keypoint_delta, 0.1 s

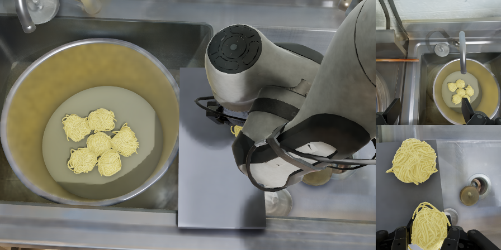R 115 914 381, 16 98 12, 98 -15 -11, 47. L -359 565 399, 1 89 46, 100 2 -6, 90. Camera 950, 0 92 38, 100 0 0

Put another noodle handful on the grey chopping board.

R493499511532495499455508508
